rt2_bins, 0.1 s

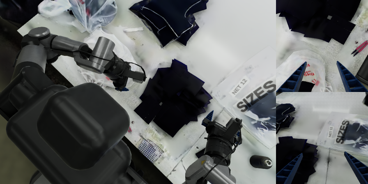R 440 -322 231, 79 21 -57, 23 -97 -3, 101. L 299 96 156, 21 -30 -93, -87 -49 -4, 71. Camera 110 -144 1150, 18 17 -97, 69 -72 0

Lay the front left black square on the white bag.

0 128 128 128 128 128 128 0 123 118 123 133 133 119 96
